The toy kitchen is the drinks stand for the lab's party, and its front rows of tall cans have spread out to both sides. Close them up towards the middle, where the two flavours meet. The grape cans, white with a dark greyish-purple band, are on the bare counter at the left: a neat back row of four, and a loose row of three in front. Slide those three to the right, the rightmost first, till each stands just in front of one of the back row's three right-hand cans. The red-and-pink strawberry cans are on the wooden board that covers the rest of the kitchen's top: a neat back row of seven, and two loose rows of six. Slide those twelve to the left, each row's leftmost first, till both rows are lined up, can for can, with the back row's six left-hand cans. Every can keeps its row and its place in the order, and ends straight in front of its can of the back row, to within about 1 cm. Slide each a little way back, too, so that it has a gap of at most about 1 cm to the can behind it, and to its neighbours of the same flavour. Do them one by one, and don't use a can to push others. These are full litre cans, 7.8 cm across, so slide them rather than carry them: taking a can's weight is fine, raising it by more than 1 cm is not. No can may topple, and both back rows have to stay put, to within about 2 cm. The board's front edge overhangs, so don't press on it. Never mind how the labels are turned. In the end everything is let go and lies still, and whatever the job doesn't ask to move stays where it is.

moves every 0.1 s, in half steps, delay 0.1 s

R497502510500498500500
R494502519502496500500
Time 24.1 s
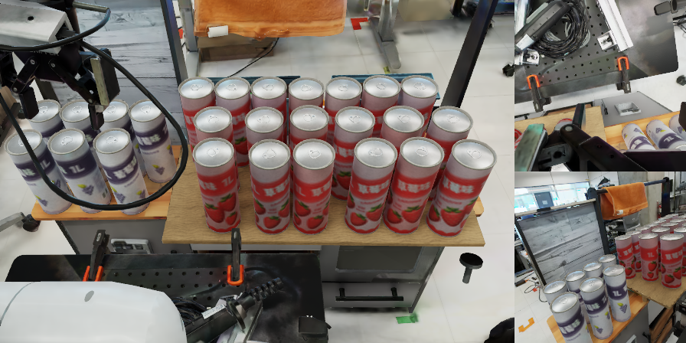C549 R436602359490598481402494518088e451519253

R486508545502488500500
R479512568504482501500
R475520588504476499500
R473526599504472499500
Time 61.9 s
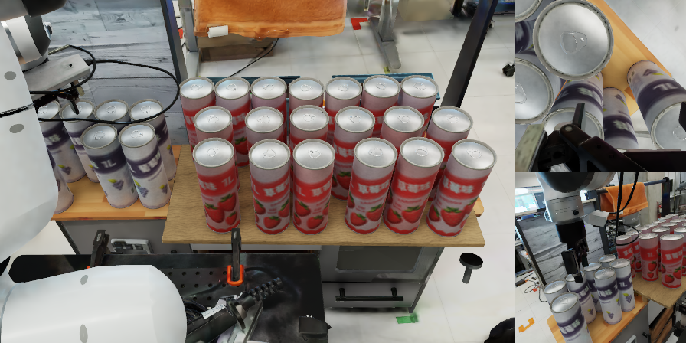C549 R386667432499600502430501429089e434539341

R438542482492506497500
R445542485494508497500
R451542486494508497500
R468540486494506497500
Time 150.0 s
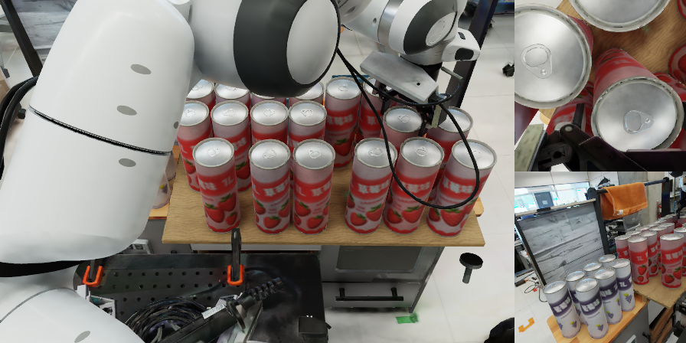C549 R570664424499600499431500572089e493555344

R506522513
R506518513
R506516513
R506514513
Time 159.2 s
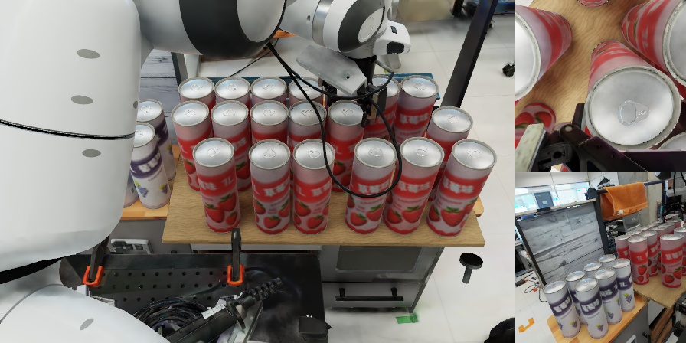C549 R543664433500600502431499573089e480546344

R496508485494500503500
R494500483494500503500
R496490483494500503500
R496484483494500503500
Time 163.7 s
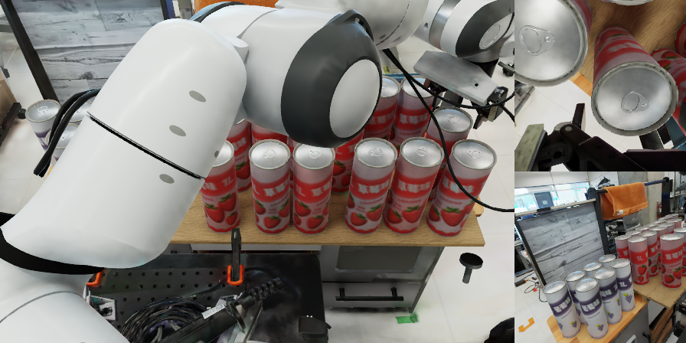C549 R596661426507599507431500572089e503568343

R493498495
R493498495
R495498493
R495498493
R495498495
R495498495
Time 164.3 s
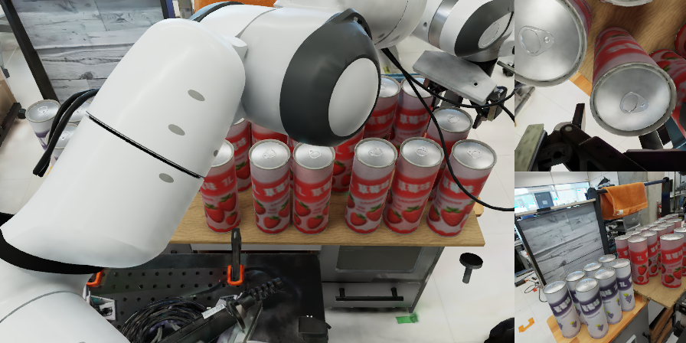C549 R596660426507600507430501572089e503568343

R494498497
R496498498
hold
hold
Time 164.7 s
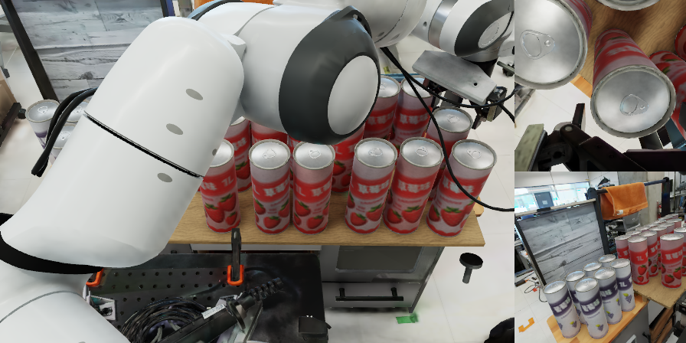C549 R595660425507600506431500572089e503567343

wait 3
R500504502
R498506502
R499510504
R501512504
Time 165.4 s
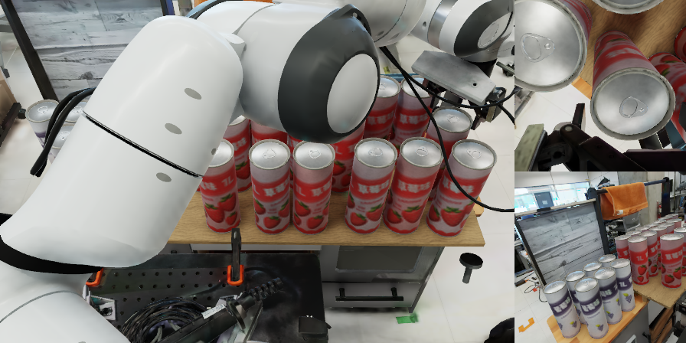C549 R594661425507600506431500572089e503566343

R503514504
R505518505
R505522507
R507526507
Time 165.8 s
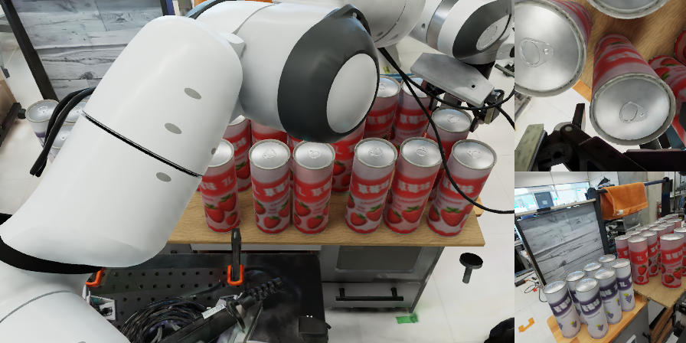C549 R594662424506600505431500572089e503566343

R507524509
R509526511
R509528511
R511526511
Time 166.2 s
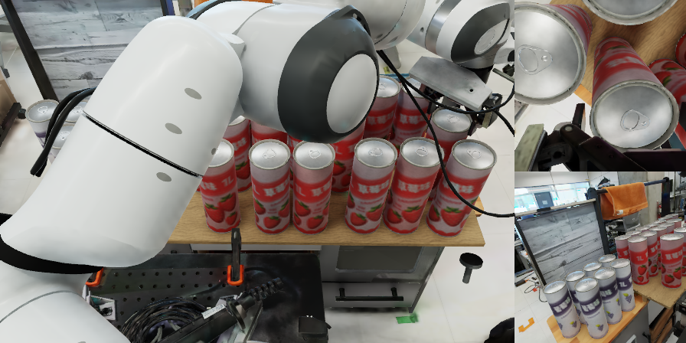C549 R593663424506600505431500572089e503567343

R511526511
R511526511
R511524511
R510522513
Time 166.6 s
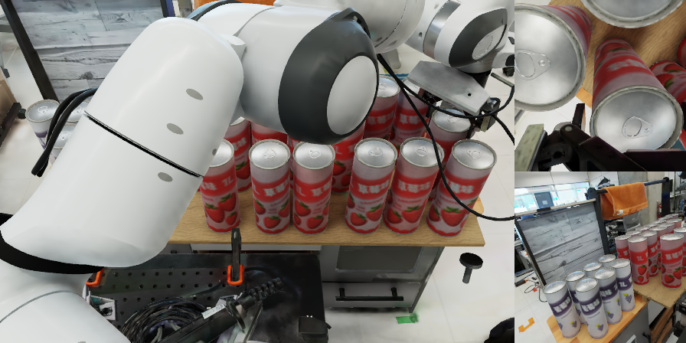C549 R593666423506600505431501572089e503567343

R510518513
R510514513
R510512513
R510512513
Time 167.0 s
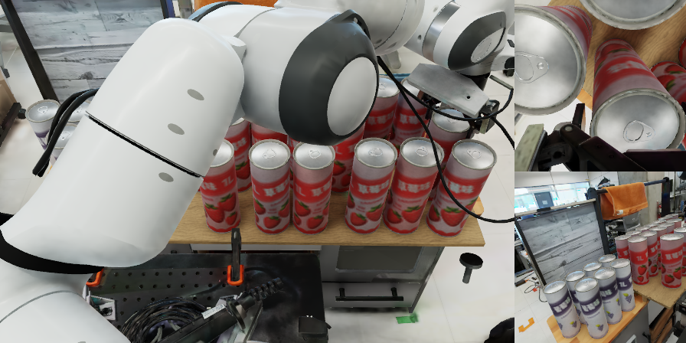C549 R593667423506600505431501572089e503568344

R510512513
R509512511
R507508509
R505504507
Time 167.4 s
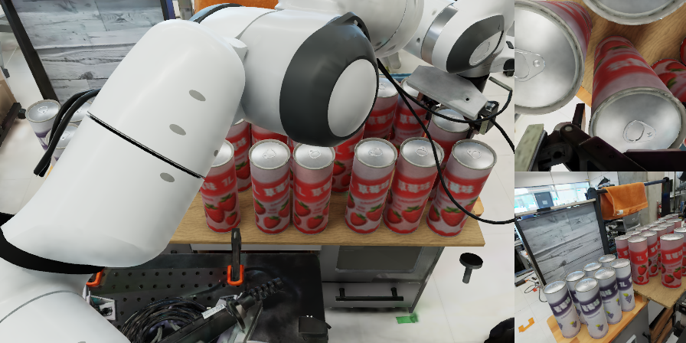C549 R594668424507600506431501572089e503568344

R505500505
R503496504
R504496502
hold
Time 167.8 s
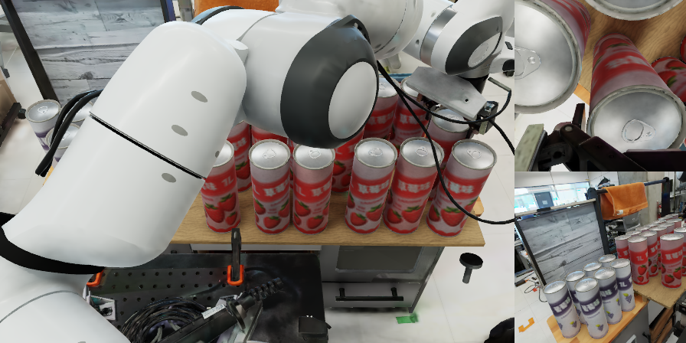C549 R594668425507600506431501572089e503569344

hold
hold
hold
hold
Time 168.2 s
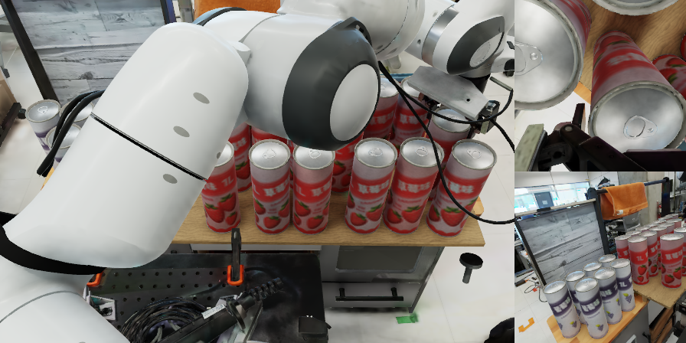C549 R595668425507599507431500572089e504570344

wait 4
R498500498500500502482
R498500498500500500482
R500496500500500500485
R500492500500500500492
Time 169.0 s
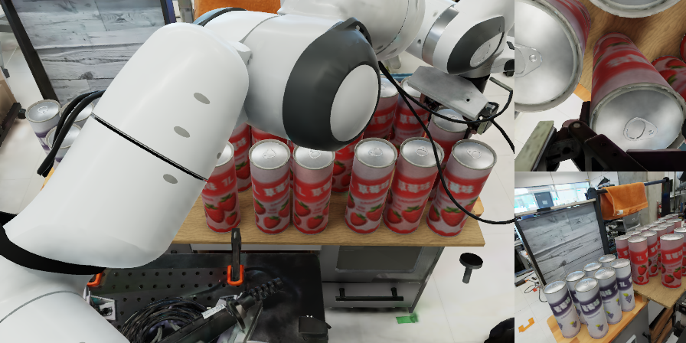C549 R594668425507600507431500572079e504570344

R500490500500500500492
R500488500500500500492
R500488500
R500488500
R500486500
R500486500
R500488500
R500488500
R500488500
R500488500
R500490500
R502492502
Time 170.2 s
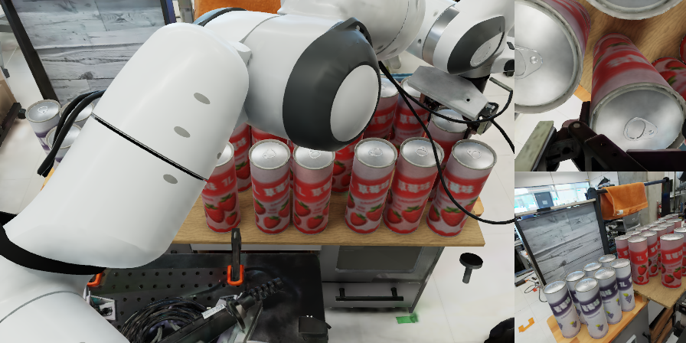C549 R594668425506600506431500572079e504570344

R502492502
R502494502
R502494502
R502494502
R502494502
R502494502
R502494502
R502494502
R502494502
R502494502
R502494502
R502496502
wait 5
R494500501
R488500502
R471500504
R457500507
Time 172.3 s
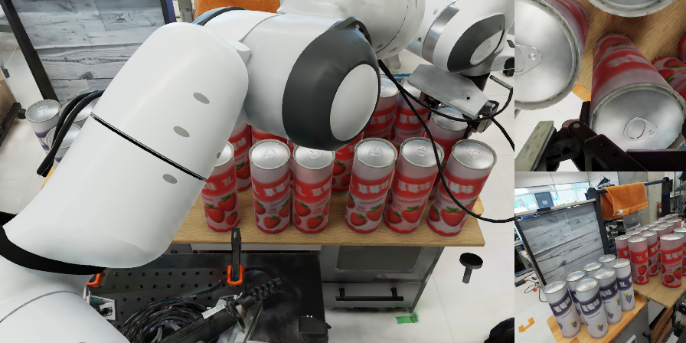C549 R594667425507600507431500572079e503569344

R439500506
R429500507
R421500504
R417500500
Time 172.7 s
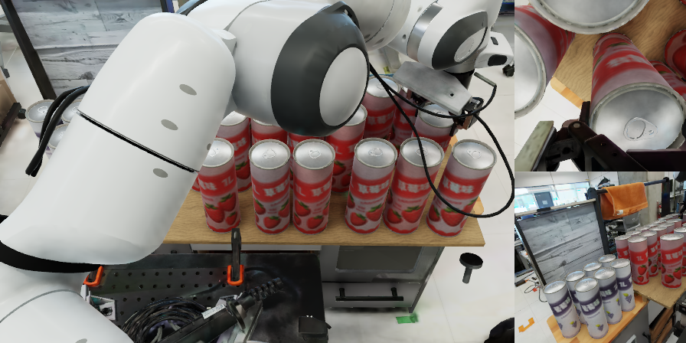C549 R587668429506600507430499572079e500566345

R420498496
R422498492
R429496491
R439496488
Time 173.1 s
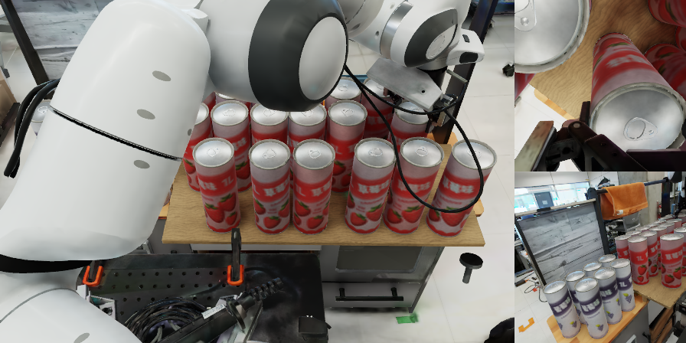C549 R576668431506600507431499572079e495560346

R457496487
R466496486
R471496488
R475498489
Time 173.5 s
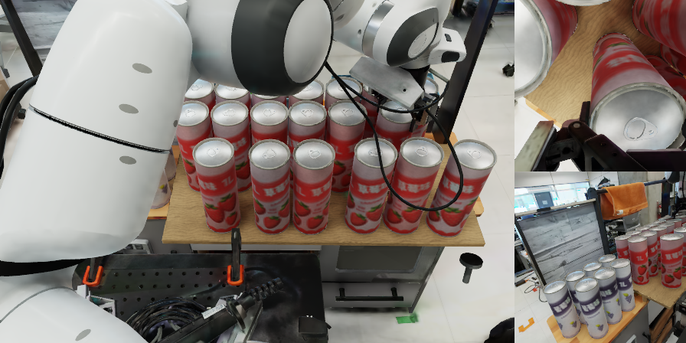C549 R569668432505600507431498572079e491556346

R477498489
R479498489
R483498490
R487496488
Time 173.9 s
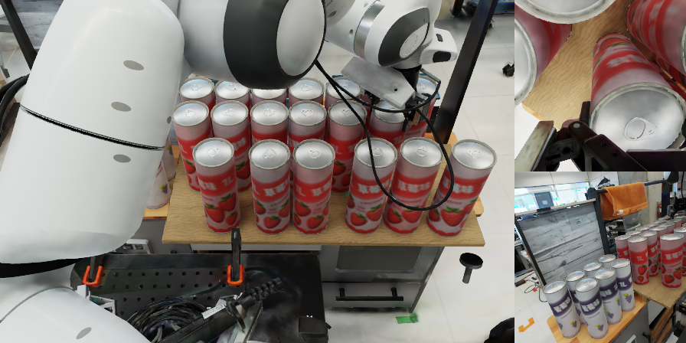C549 R565668432505600507431499572079e489554346

R489496489
R493496489
R495498489
R497500490
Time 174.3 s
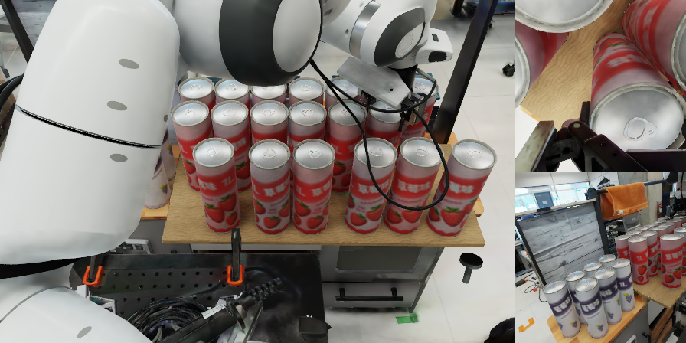C549 R563668432505600507431499572079e489553346

R499502490
R501502490
R501504490
R501502490
R501502490
R501502490
R501502490
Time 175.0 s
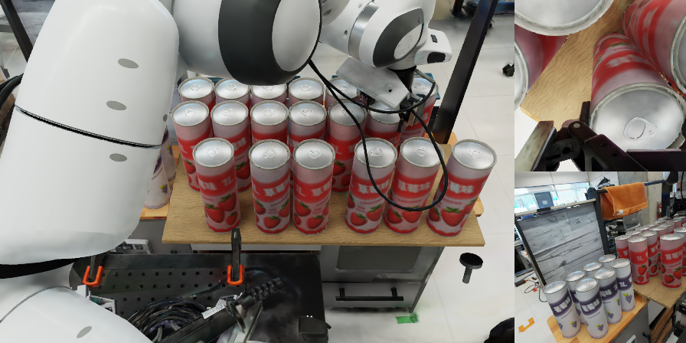C549 R563668432505600507431499572079e488553346

R501502490
R501502490
R501502492
R501502492
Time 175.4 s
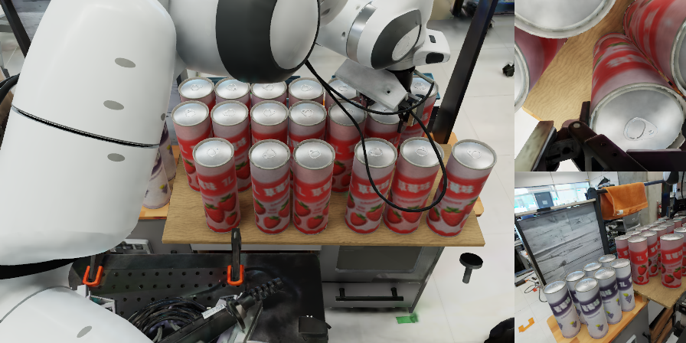C549 R563668432507600507431499572079e488552345

R503502494
hold
hold
hold
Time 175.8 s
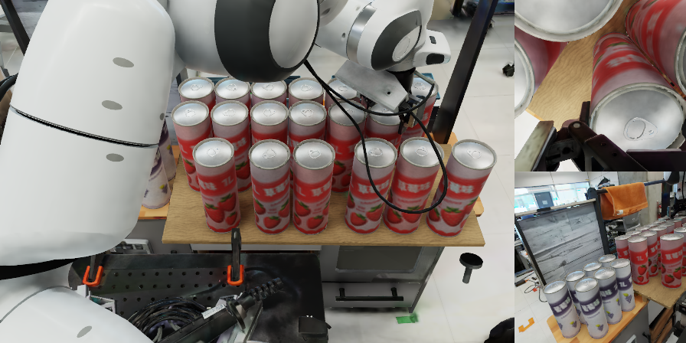C549 R563668431507600507431500572079e488552345

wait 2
R500500500500500502514
R500498500500500502510
R500496500500500502510
R496500499
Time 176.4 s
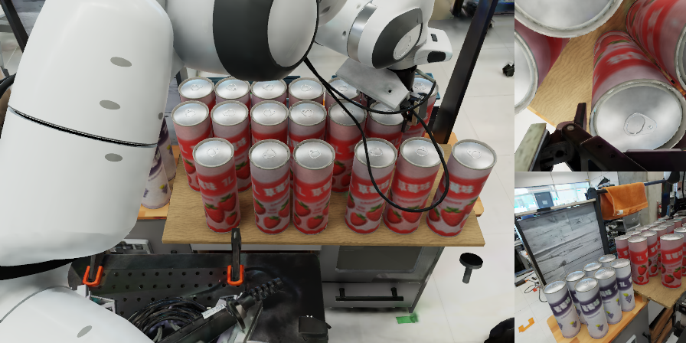C549 R564666431508599508431500572087e488551345

R490508497
R487510494495500505500
R487500492495500505500
R487492492495498505500
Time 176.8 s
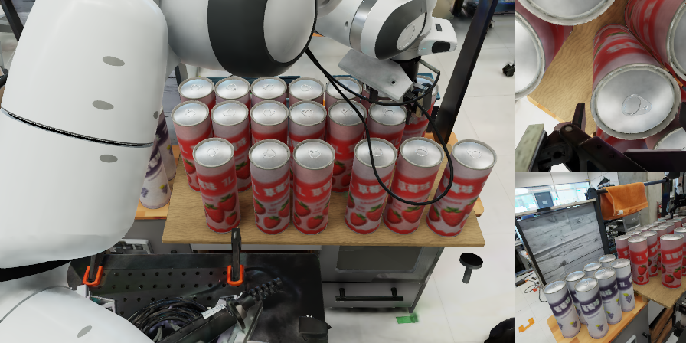C549 R565662432508599509431499573089e487549344

R487484494495498505500
R487480494495500505500
R475488491495500505500
R463498487493500505500
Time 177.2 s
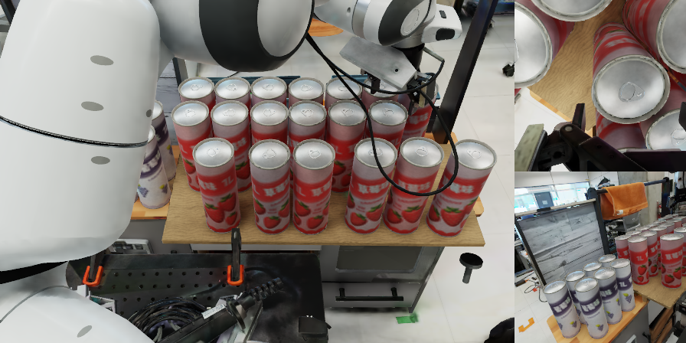C549 R565655432508599509431499572089e486546342

R436514478493500505500
R411526469493500505500
R417532469493500505500
R411532467496500503500
